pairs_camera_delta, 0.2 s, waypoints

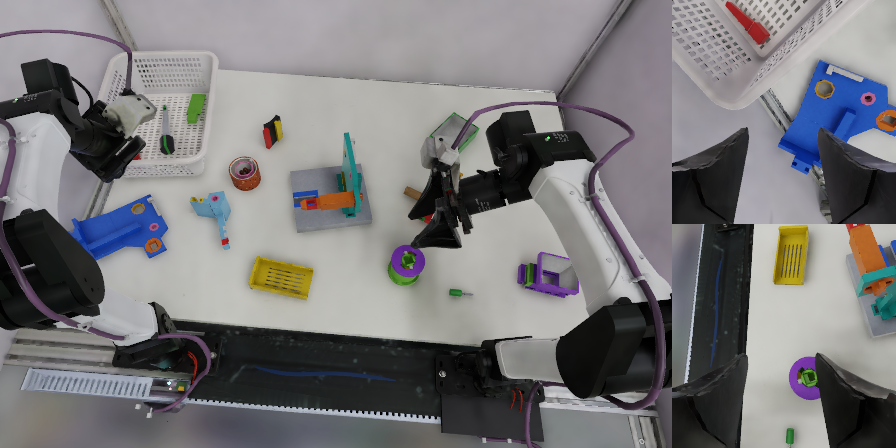R 132 4 682, -89 26 39, 6 -76 64, 57. L -441 -123 799, -2 -3 100, 72 69 4, 57. Camera 829, 1 -46 -89

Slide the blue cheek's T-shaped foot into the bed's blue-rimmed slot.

R: position x=+0 y=+0 z=+0 rotation rx=+0.1 ry=-0.1 rz=+0.0 grip=+1 | L: position x=-10 y=+48 z=+15 rotation rx=-13.2 ry=-1.0 rz=+4.1 grip=+1
